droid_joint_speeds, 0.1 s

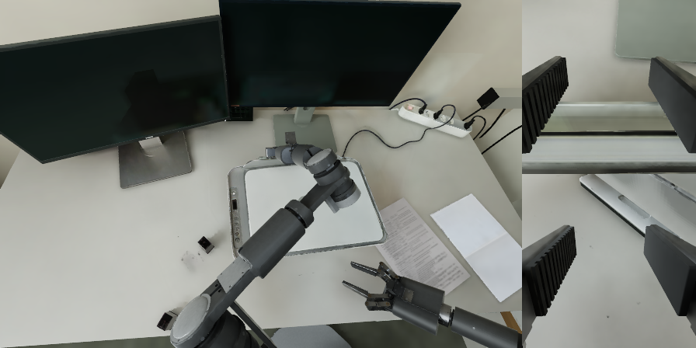R joints -26 75 -13 -106 11 46 67, 419 26 104, 48 65 -59, 81 -59 1, 48. L joints -138 -96 145 -58 -3 71 -57, 792 179 148, 62 5 -78, 7 -100 0, 57. Camera 364 306 770, 48 -8 -87, -6 -100 6

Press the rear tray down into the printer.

[0.00, 0.00, 0.00, 0.00, 0.00, 0.00, 0.00, 0.35, -0.05, -0.01, -0.02, 0.02, -0.03, 0.02, 0.03, 0.21]
